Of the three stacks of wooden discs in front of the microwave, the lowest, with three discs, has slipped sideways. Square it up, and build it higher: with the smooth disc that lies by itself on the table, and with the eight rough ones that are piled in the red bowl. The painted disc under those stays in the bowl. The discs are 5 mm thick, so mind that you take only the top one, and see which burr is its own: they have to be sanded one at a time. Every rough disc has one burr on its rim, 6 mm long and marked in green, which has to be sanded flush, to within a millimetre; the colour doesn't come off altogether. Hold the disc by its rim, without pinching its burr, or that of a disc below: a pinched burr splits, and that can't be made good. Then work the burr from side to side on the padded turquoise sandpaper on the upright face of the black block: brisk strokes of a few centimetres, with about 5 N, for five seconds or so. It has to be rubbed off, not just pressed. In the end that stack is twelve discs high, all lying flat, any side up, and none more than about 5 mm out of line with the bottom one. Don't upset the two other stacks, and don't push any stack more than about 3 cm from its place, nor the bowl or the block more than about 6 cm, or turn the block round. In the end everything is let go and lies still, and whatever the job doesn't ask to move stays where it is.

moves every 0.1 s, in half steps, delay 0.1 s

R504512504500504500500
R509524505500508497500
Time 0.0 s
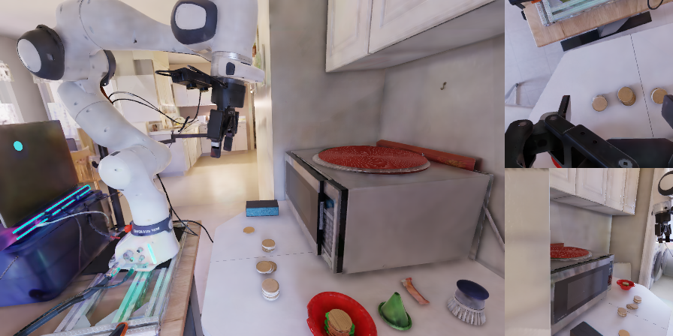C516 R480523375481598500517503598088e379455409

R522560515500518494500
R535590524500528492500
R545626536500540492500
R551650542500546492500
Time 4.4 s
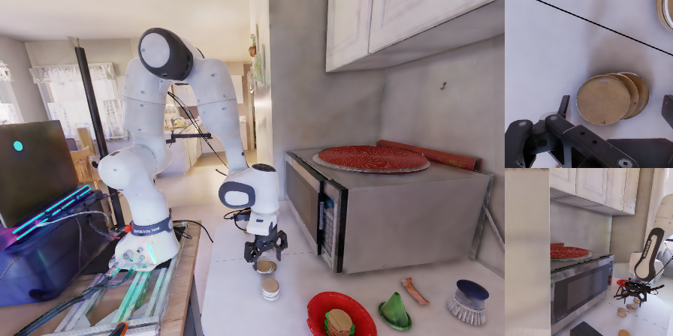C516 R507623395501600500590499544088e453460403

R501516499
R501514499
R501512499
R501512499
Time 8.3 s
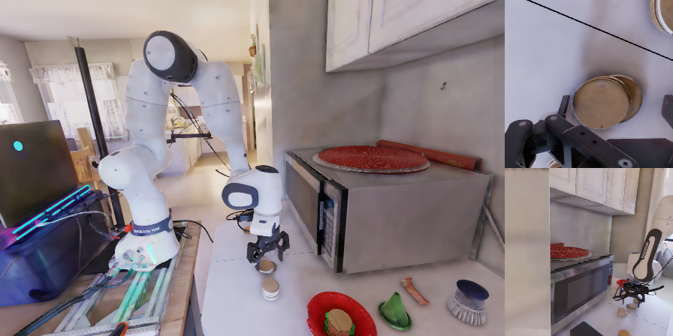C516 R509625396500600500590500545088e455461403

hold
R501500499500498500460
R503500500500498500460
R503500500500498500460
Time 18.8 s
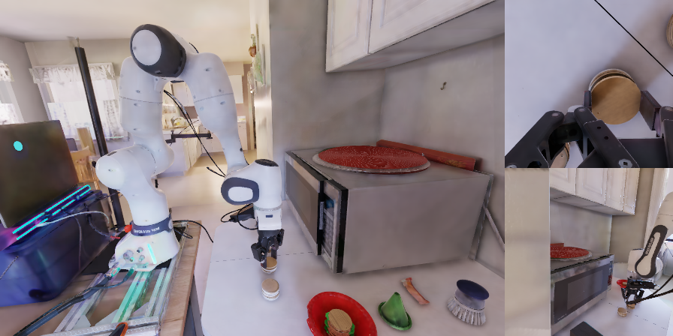C516 R509620396500600500569500572050e450458401

hold
hold
hold
R497498503
R497498503
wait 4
R497498500500500500515
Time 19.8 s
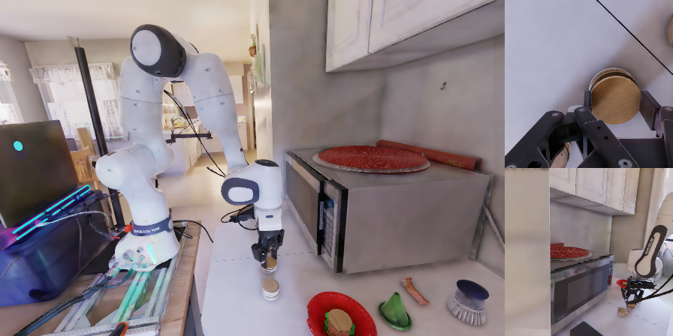C516 R509620396500600500569499572050e450459400

R497498500500500500515
R497498500500500500515
R497496500500500500506
R497484500
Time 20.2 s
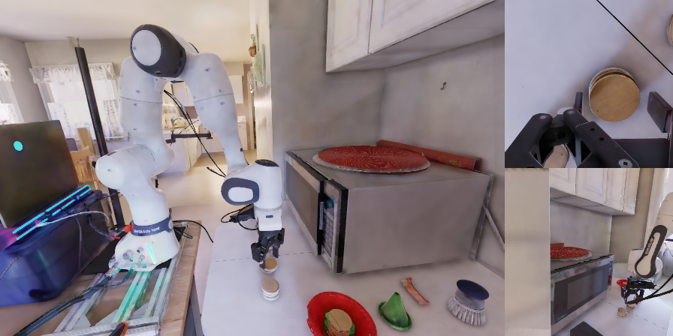C516 R509620396500600500569499572065e449458400

R497472500
R504438484499494501500
R510408468497488500500
R532414421499482499500
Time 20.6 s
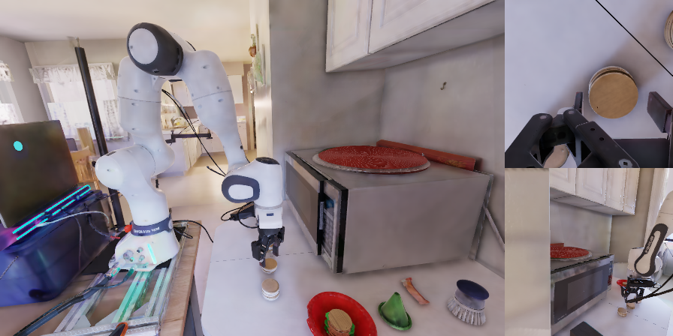C516 R509617395500600501568500573065e447457400

R553430380499476499500
R572460354499474499500
R585486342500474500500
R601504346501474501500
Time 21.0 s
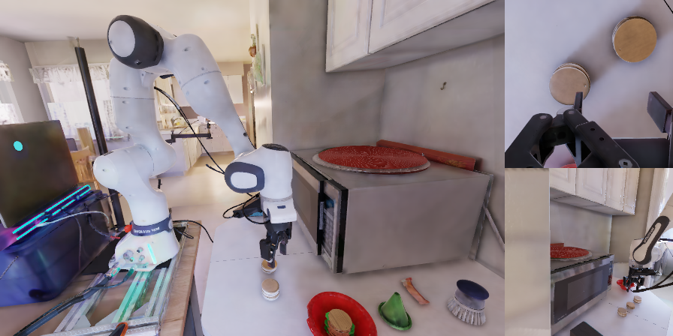C516 R516605379501600499560500580065e440455399

R614516352503472503500
R624524362503472503500
R630528370502472504500
R618530389502476504500
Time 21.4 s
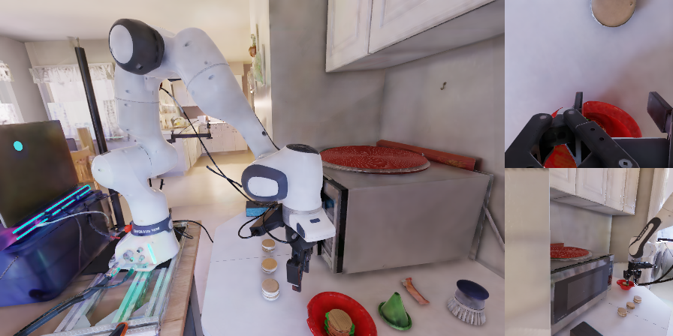C516 R529603357502600500548500588065e447459390

R605532403500480503500
R579534429500486503500
R557534447500490503500
R537528466500494503500
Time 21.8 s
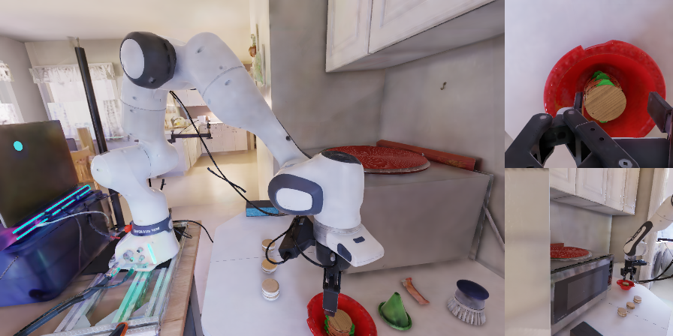C516 R542605344501600501540499591065e456467383

R525522479
R515516487
R511512491
R510510493
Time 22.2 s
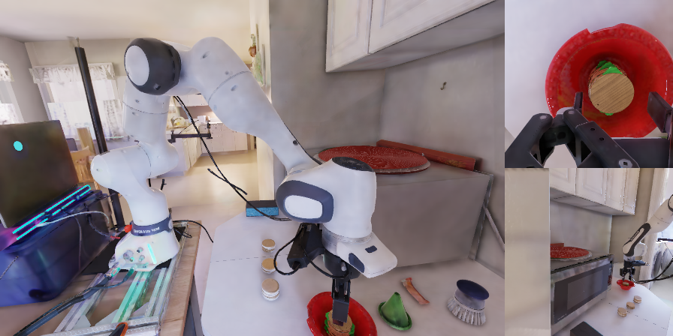C516 R545607342501600501539498592065e459470381

R510510493
R510510493
R505508494
R503506494
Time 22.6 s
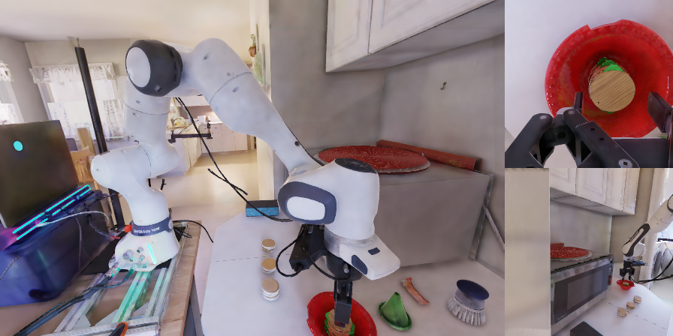C516 R546608341501600502539498592065e460471380

hold
hold
hold
R497496500
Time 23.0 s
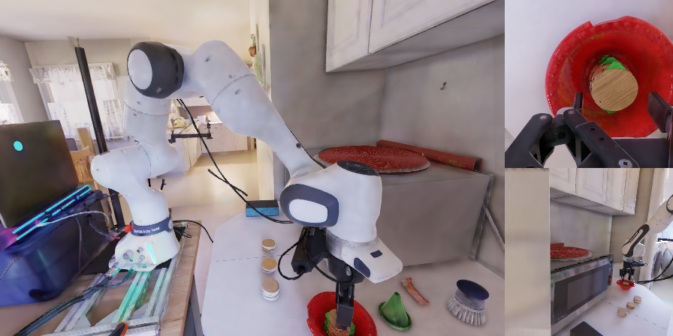C516 R546609341500600501538499592065e460472380

R499496501
R497496503
R499496501
R499496501
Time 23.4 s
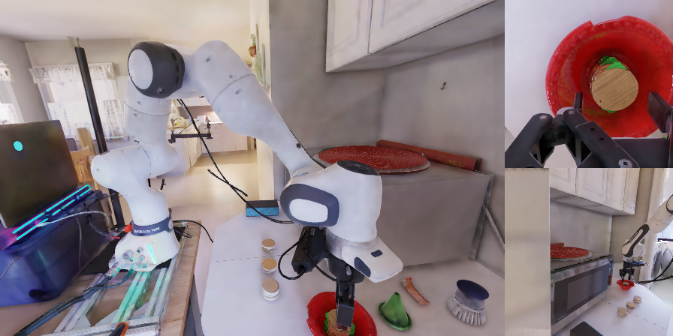C516 R546609341500600501538499593065e461472380

R497496500
R497496500
R499496501
R499496501
R499496501
R497498503
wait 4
R497512503e503504500
R499534507500496500500e513514495
R500546508e520520494
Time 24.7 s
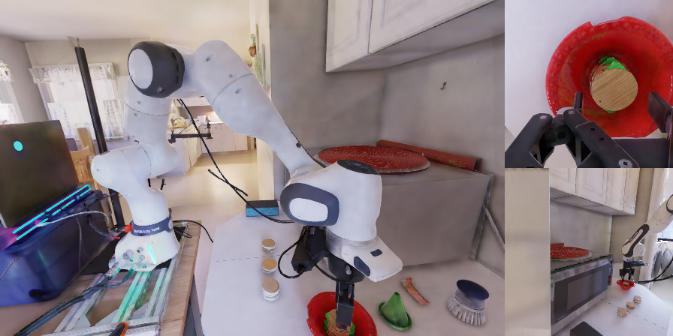C516 R546609341500600501538499592065e461472380

R503542506e518520492
R508534500
R511524494
R512518492
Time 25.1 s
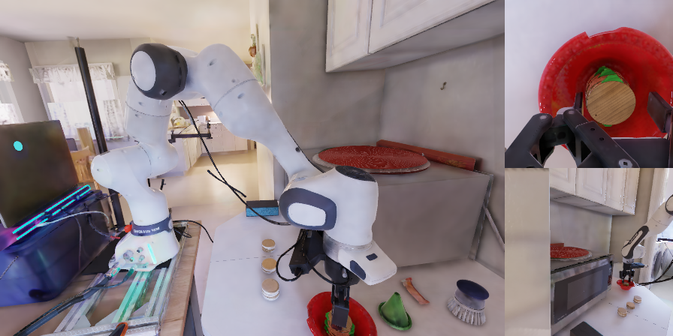C516 R545612343498600501537499593065e462473380

R514516491
R511516494
R507512495
R506506497
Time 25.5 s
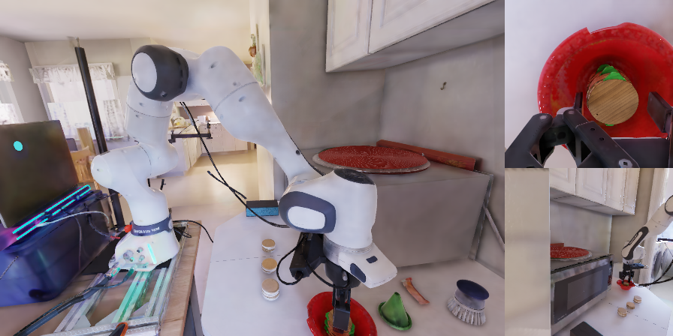C516 R545614342500600501537499593065e462473380

R506502497
R506498497
R504496498
hold
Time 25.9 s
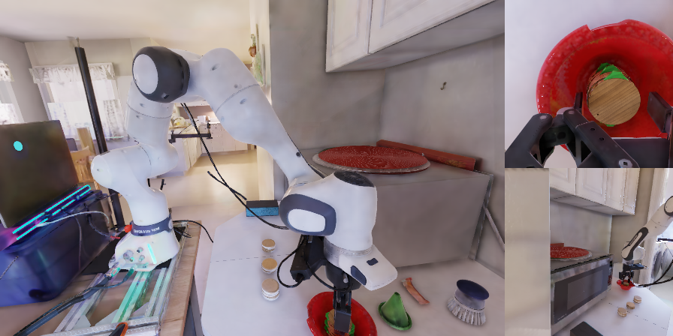C516 R546614342500600501537499593065e463474379

hold
hold
hold
R499500501499498501470
R499500501499498501470
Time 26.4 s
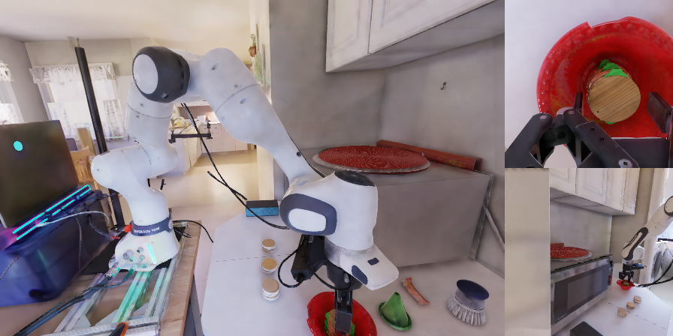C516 R546614342501600500537499593063e463474379

R499500501499500501474
R497500500500500500484
R497500500500502500485
R497500500500502500485
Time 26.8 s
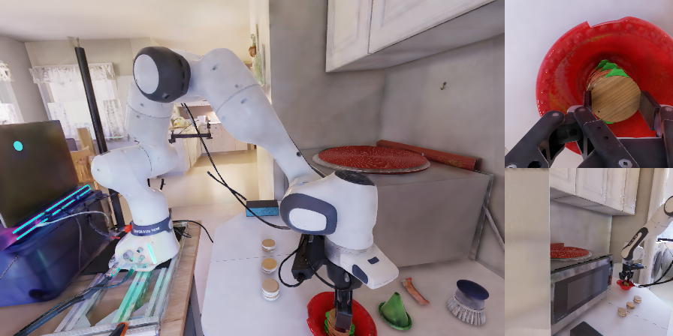C516 R547614342500600500536500593050e463474380

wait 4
R497486503
R497472503
R474454531500512500490
R452436559501524501490
R415442601501534501490
R387452635501542501490
R368464656501546499490
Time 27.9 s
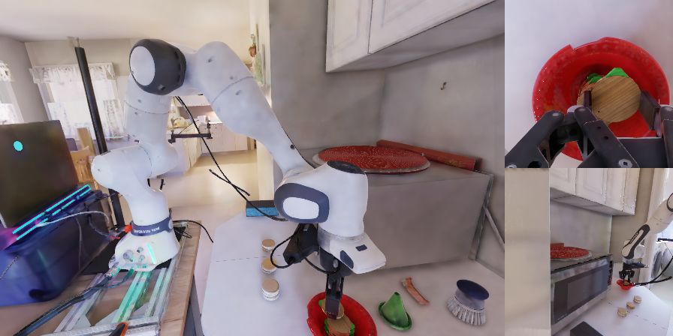C516 R542610349499600500547501589050e459469384

R361472660500548497490
R360476662500548494490
R362476659500550494490
R372476660500550494490
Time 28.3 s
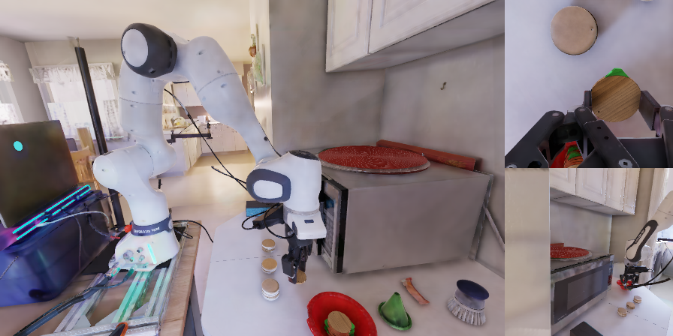C516 R525609372497600500565502576050e449459395

R381476662500550494490
R397476669498550493490
R410478672498550493490
R425480676498550493490
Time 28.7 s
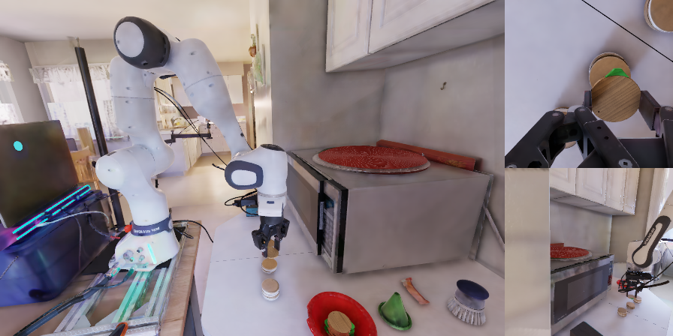C516 R509608397497600500582502558050e439453404

R440482678500550494490
R459484677500552494490
R474486677500552494490
R484490678500552494490
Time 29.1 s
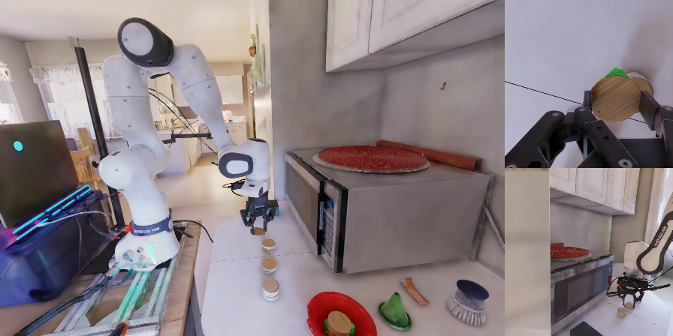C516 R501607426498600499593502536050e432451412

R491492679501550496490
R499512673501548496490
R503536665501546499490
R504562637503534503490
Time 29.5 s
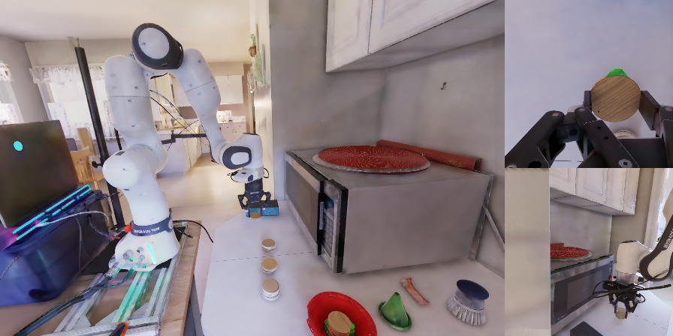C516 R498606452502600499599499512050e433452418

R508580613504524504490
R512576579504514504490
R512564555503508503490
R513542533504506501490
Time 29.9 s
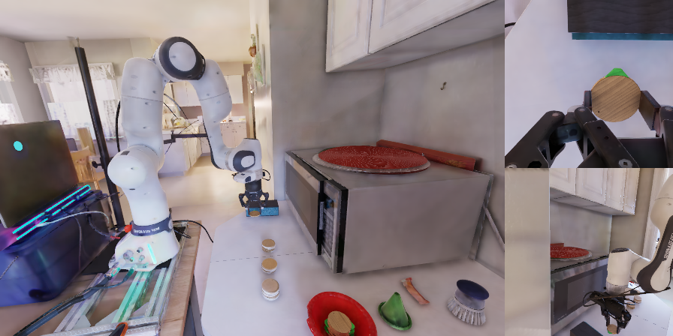C516 R498614468500600498600500500050e445457422

R512522522
R511508515
R509500511
R507498510
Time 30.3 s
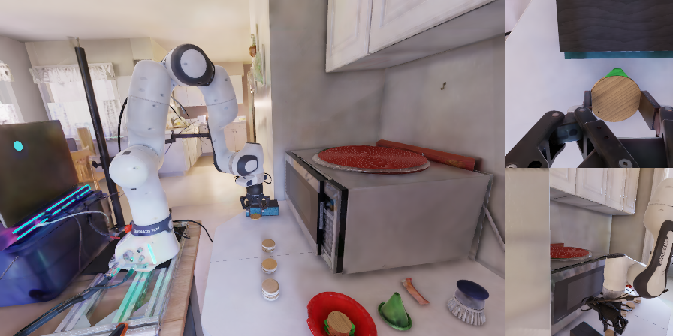C516 R499618470499600499600501498050e450460424

R503500508
R500502506
hold
hold
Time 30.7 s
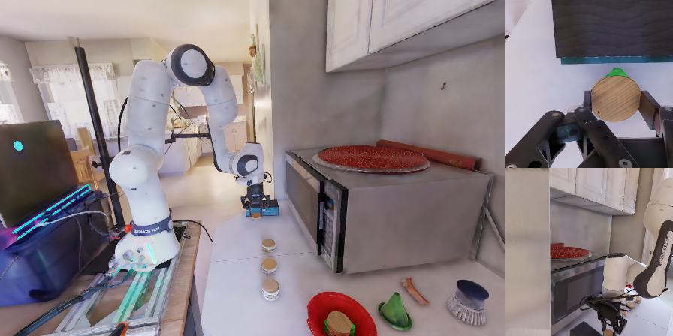C516 R499618471500600500600500498050e451460424

hold
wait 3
R476500511
R451500523
R483500525
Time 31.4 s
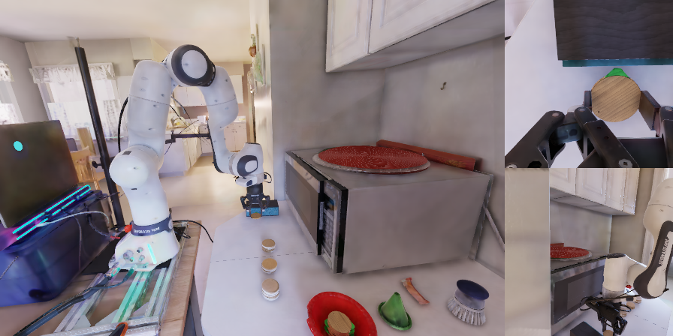C516 R498618472500600500600500498050e451461425

R524500522
R566498514
R571496517
R526498519
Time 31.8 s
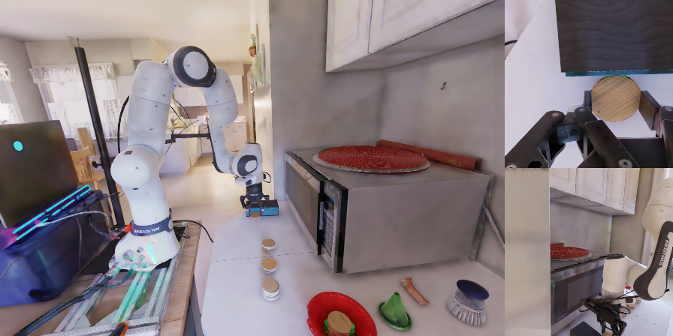C516 R500618474501600500600499497050e451461426

R474500520
R433498520
R424496520
R467492521
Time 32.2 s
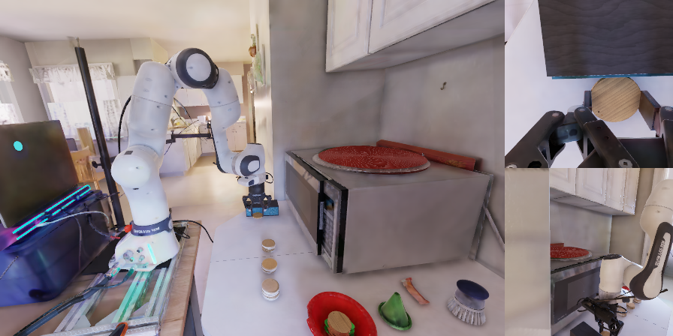C516 R500619474500600499600500497050e453462426

R516486515
R560484514
R567484516
R526486519
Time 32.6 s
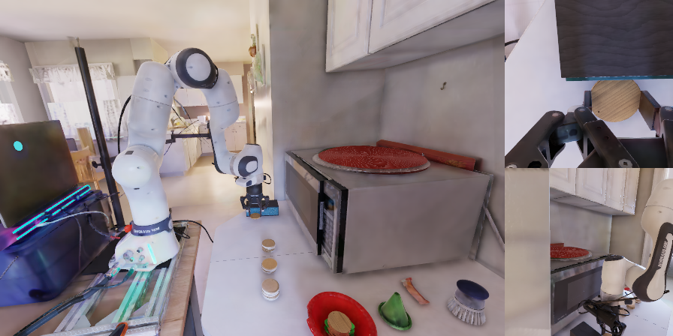C516 R499619474500600499600500497050e452462427

R477492519
R434494521
R426494522
R466490523
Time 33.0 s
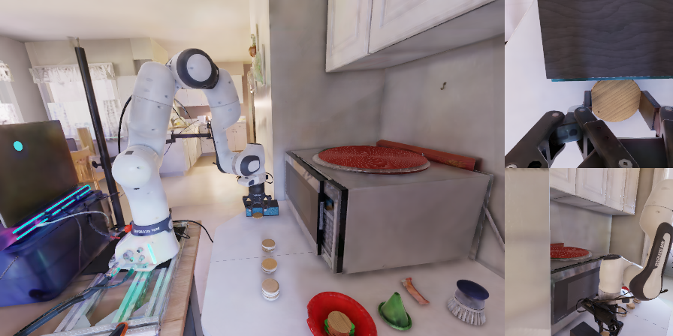C516 R500620475500600499600500497050e453462427

R515486522
R558484523
R565484524
R528486526
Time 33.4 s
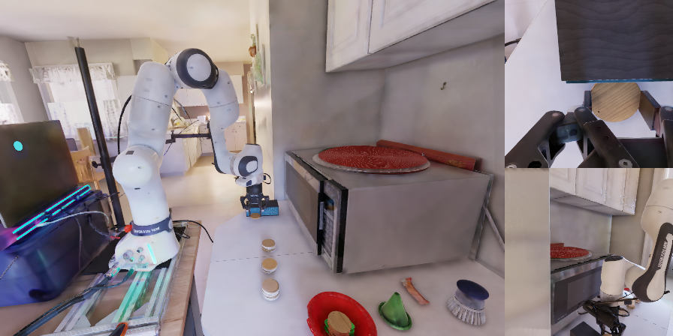C516 R499620475500600498600500497050e452462427

R478490526
R437492527
R429492527
R466488526e474488514
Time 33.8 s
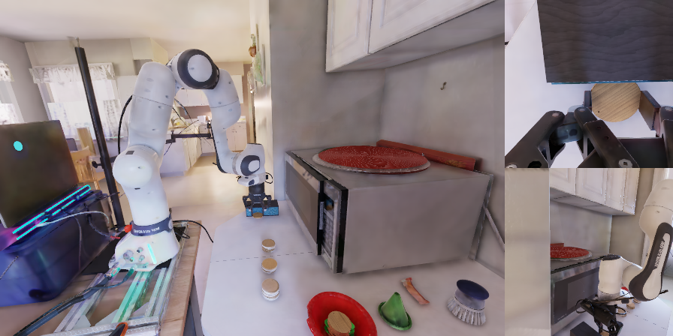C516 R500620475500600498600500497050e453462428

R514484523e491498510
R555482526
R563482526
R524484527
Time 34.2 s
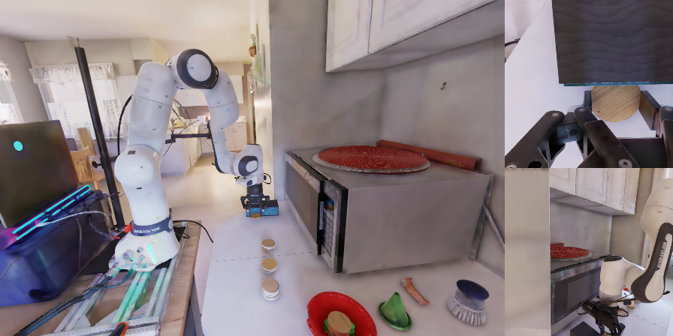C516 R500620475500600498600500497050e452462429

R473490529
R432492530
R423492530
R463488528
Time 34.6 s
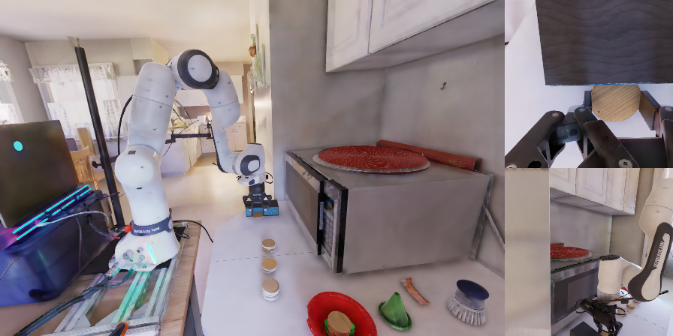C516 R500620476500600498600500498050e452462429

R513484528
R554482527
R562482530
R525484531
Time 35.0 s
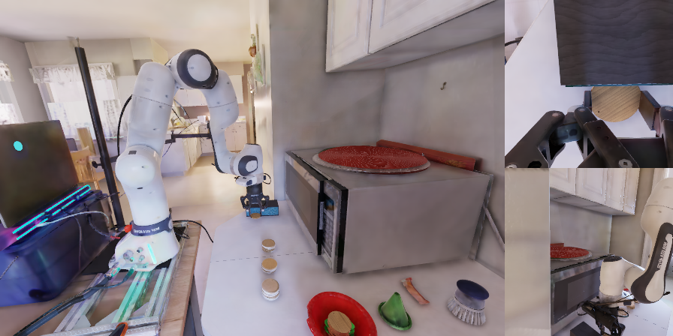C516 R499620476500600498600500498050e452462429

R479488532
R438490532
R429490533
R465488533
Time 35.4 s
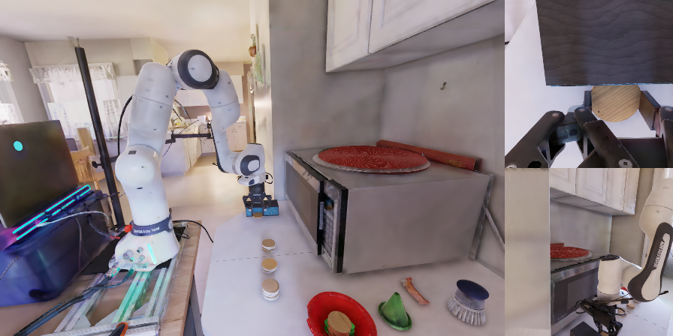C516 R500620476500600498600500497050e452463429

R510484531
R551482530
R558482531
R527484533
